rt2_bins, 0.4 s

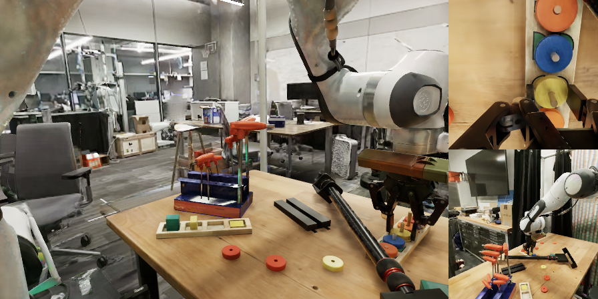R 651 -156 27, 0 0 -100, 2 100 0, 35. Camera 50 -299 315, 64 74 -21, 75 -66 -3

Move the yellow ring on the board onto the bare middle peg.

0 127 128 135 128 128 128 88
